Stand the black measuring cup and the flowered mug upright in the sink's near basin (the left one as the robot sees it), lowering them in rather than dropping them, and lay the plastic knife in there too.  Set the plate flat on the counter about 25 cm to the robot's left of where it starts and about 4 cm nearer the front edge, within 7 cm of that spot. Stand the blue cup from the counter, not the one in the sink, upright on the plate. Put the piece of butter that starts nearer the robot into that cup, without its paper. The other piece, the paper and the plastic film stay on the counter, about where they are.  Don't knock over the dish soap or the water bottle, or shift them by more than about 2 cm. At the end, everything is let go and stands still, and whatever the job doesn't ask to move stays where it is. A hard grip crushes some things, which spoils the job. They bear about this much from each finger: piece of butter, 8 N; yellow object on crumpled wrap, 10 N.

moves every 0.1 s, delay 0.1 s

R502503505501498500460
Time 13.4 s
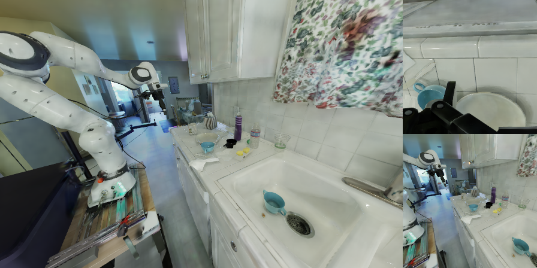C522 R433545455524596487467521592088e343468370

R504505511501496500460
R510513527504491499460
R516520541506486499460
R522530558507481499462
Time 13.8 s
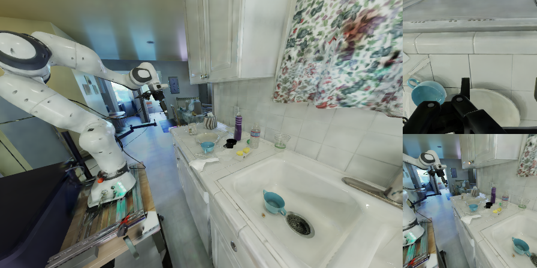C522 R434546459526596490464519591059e345468371

R527537570508477500472
R530541579509474500483
R533542583509472500493
R534541587509472500500
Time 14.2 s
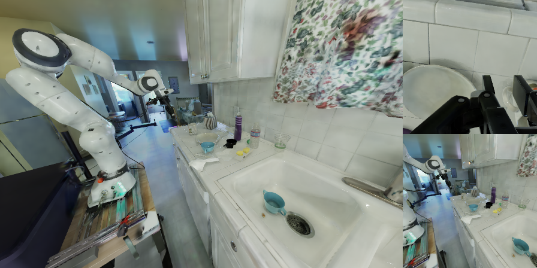C522 R442557480528596508442510581026e359464380

R534540589510471499500
R534540591510471499500
R534541591510472500500
R533537583510475500500
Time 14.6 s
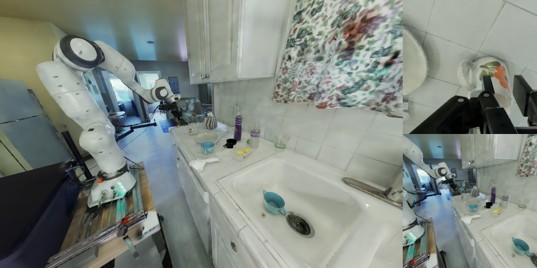C522 R451569503525593525422504562026e379464392

R532533576509477500500
R527524559507483499500
R522516545505487499500
R515507529504492499500
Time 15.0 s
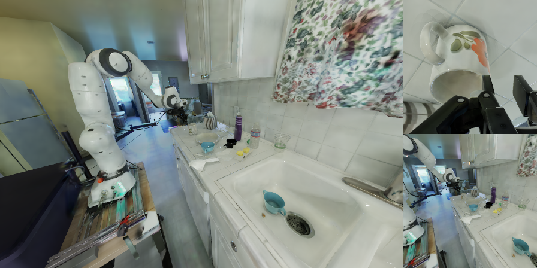C522 R457578520519591536412500547026e395469403

R511500519503495499500
R507497512502497499500
R505496508501498499500
R504497507
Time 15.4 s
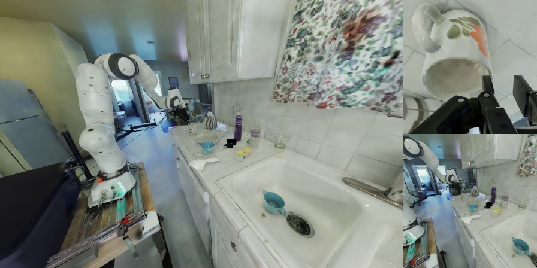C522 R459579523518591538411499545026e400471405

R504498506
R504499505
R503500503
R502501502
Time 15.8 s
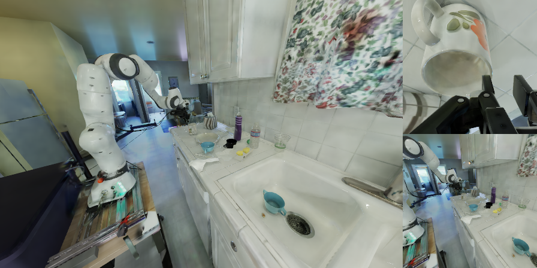C522 R460578524518590539410500544026e400472406

hold
hold
hold
hold
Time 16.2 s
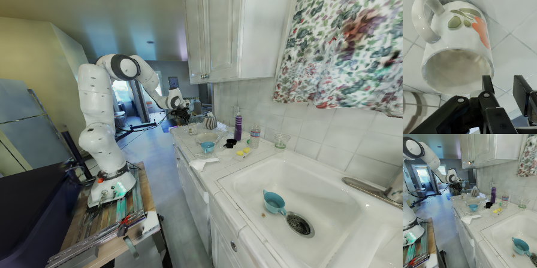C522 R460579525518590539410500543026e401472406

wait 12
R501504499
R502509500
R505517503
R507526505
R508530510
R509531515
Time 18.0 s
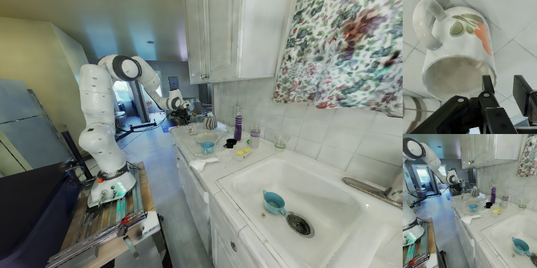C522 R461583524518591537409501542026e403474407

R507527517
R506524517
R505516515
R504509512
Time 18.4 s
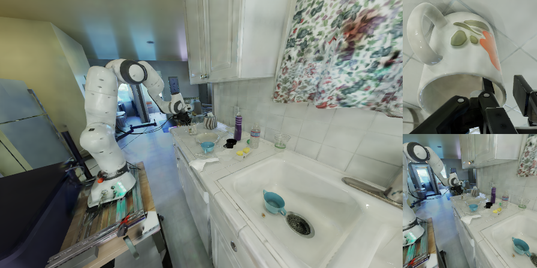C522 R462590526517591537409500542026e407477411

R503504510503501499474
R503502508503501499474
R503502507502501499477
R502503506502501499487
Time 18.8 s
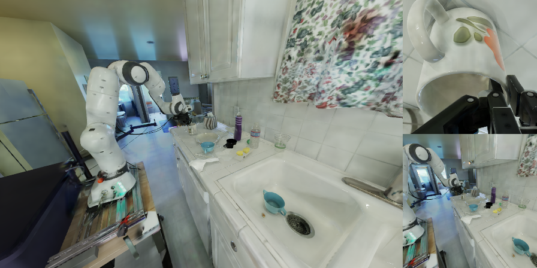C522 R463590528518591538410500543009e408478412

R501503505501501500491
R501503504501500500491
R501504504501500500491
R501504503
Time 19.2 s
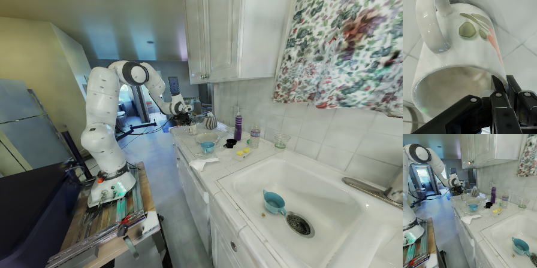C522 R463590528519590538410500543009e408478412

R500504502
R500504501
R500504501
R500497501
R500489500
R502469498
R503449495500501500491
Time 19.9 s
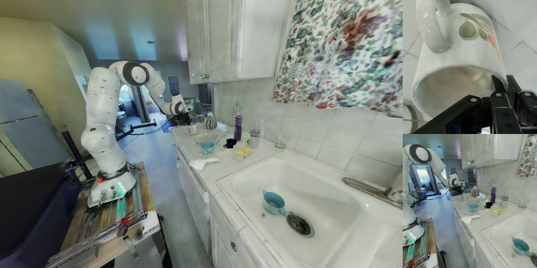C522 R463590529519590539410500543009e407477412

R511435479500506500491
R518428460499510500491
R528441435498516500491
R534459415497521500491
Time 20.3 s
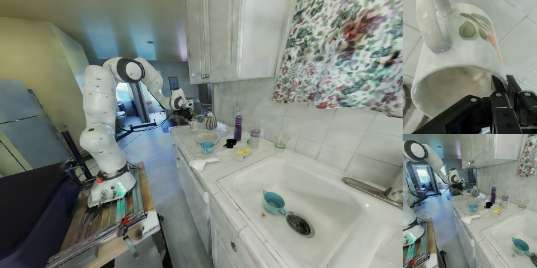C522 R469577526521589540414498550009e404474407

R537477402496524500491
R538488396497527501491
R537490396497529501491
R536489398498529500491
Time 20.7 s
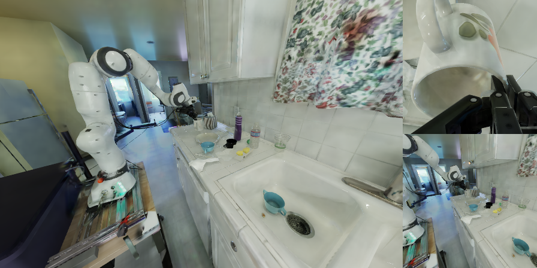C522 R486571499531590531431499572009e397468398

R536487400499529500491
R536487402499529499491
R537487402499529499491
R538487404499529499491
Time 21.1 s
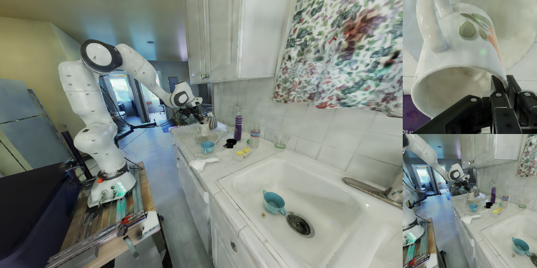C522 R500571471538590520456499590009e394466392

R538487405499529499491
R538487406499529499491
R537489406498529500491
R537490407498530501491
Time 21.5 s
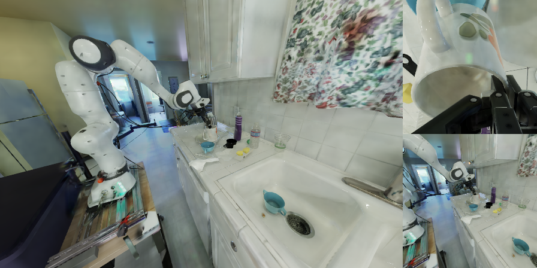C522 R513571447542590510480498598009e394465388

R539491408498530501491
R543492411499530501491
R546497413499529501491
R548501414499529501491
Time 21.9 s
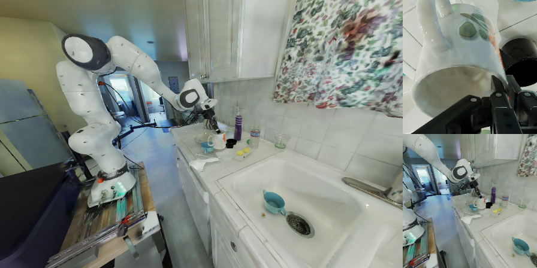C522 R527570416543590495514499599009e399466384

R549505414499529501491
R550507415499530501491
R551509415499530502491
R552510416499530502491
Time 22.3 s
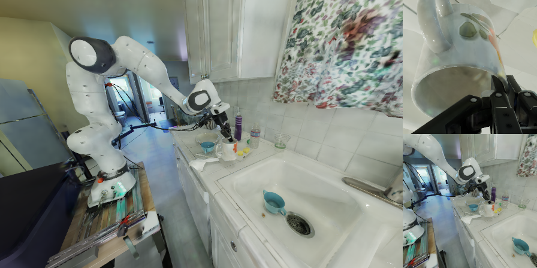C522 R541575389540590482543499590009e409471382

R554511416499530501491
R555511416499529501491
R555512416499529501491
R555512416500530501491
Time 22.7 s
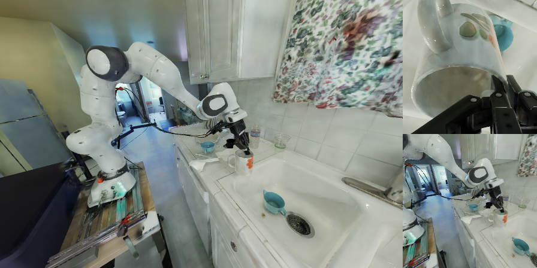C522 R555580363533590471568500574009e424480379

R551511425501528501491
R548509433501525501491
R537505452502519501491
R529501467502514501491
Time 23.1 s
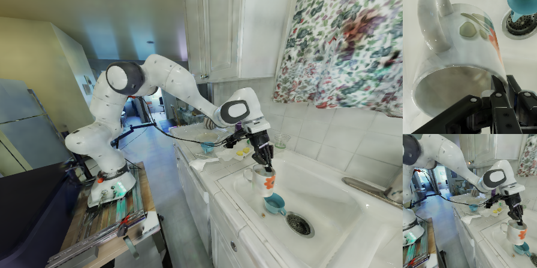C522 R568586342524589462584500555009e437492376

R518496482502509501491
R510491492502506501491
R503489496503504502491
R499488497503503502491
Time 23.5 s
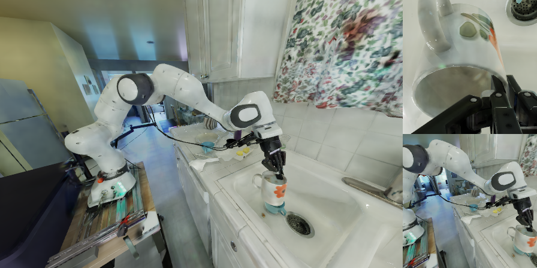C522 R573588338523589461587500550009e442500375

R497488497503503502491
R497489497503502502491
R497490497502502502491
R497494498
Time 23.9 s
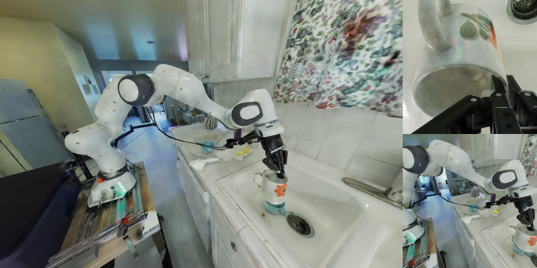C522 R573586337521590461588500547009e443500375

R498497500
R498500501
R499501502
R499501502
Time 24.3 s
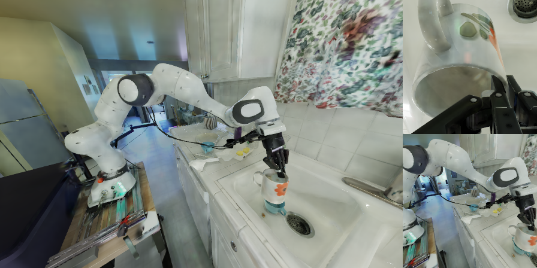C522 R572585337520590462588500547009e443500375

hold
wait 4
R501506496
R502511493
R507528484
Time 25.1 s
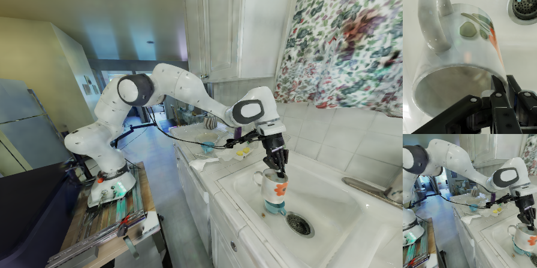C522 R572586337520590462588501547009e443502374

R513543477
R520557470
R527565466500499497491
R529568468500498496491
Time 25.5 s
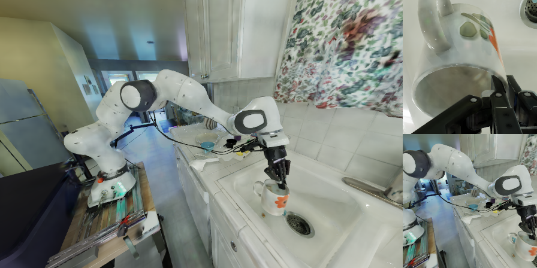C522 R572599329517591462589503546009e447509371

R529568472500498496491
R525566480499498496491
R522563487499498496491
R518559493499498496491
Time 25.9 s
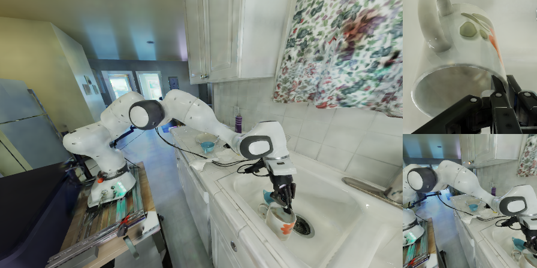C522 R575620321516591463588503547009e452524367

R515556497499498496491
R514545498499499495491
R513535498499499495491
R513527498499500495491
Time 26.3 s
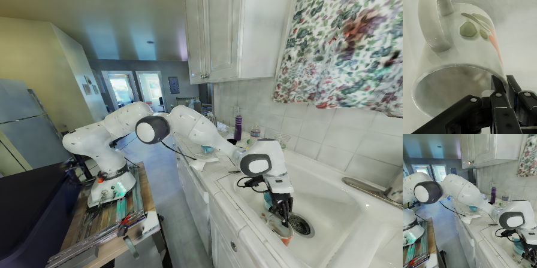C522 R575634320516591463588503548009e454535365

R512523498499500495491
R512521499499500495491
R511520500499500495491
R511515500499500495491
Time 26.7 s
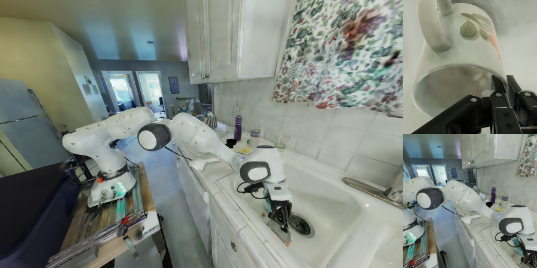C522 R576642320517592463588503548009e454542364

R511509500499500496491
R500500500500500500491
hold
hold
